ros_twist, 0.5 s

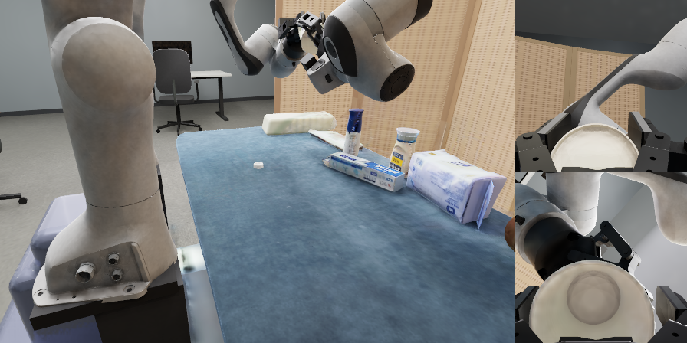R 464 -12 394, 3 97 24, -68 -16 72, 85. L 478 10 438, -16 -88 44, -98 18 1, 46. Camera 48 -731 375, 33 86 -39, 93 -36 0

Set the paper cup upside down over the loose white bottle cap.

right_twist: {linear: {x: -0.001, y: -0.023, z: -0.007}, angular: {x: 0.02, y: -0.01, z: 0.00}}
right_gripper: {position: 0.085}
left_twist: {linear: {x: 0.000, y: -0.001, z: 0.001}, angular: {x: 0.00, y: 0.00, z: 0.00}}
left_gripper: {position: 0.046}
